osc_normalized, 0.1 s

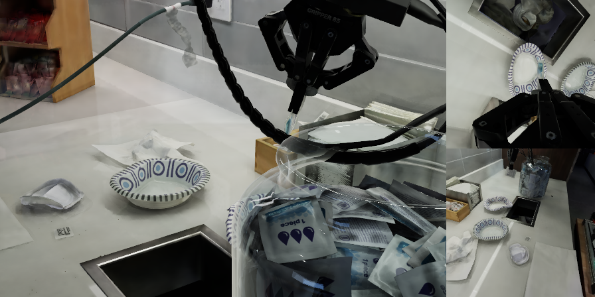R 616 -82 224, -6 30 -95, -58 76 28, 0. Camera 228 -569 406, 48 80 -36, 86 -52 0

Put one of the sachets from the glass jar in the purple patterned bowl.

[0.030, 0.057, -0.070, 0.015, 0.052, 0.011, 1.00]
